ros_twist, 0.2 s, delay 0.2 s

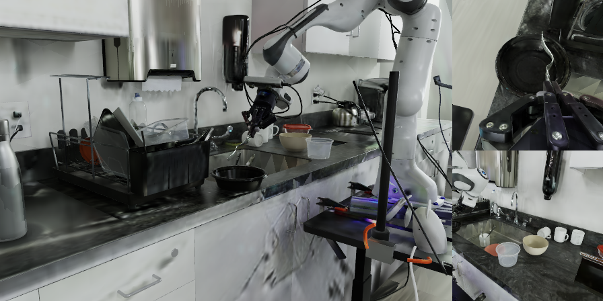R 374 330 155, -10 68 -72, 98 20 5, 2. Camera -403 1349 353, 65 -74 -20, -75 -66 1

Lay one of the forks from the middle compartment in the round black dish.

twist: {linear: {x: -0.003, y: -0.002, z: -0.038}, angular: {x: 0.04, y: 0.09, z: -0.08}}
gripper: {position: 0.000}
